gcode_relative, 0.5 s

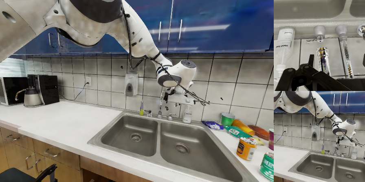R 702 -432 413, 66 3 -75, -1 100 3, 86. Camera 16 -326 598, 95 25 -17, 27 -96 6

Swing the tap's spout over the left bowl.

G91 G1 X-22.2 Y76.9 Z-1.8 A0.1 B0.0 C0.3 S85.4
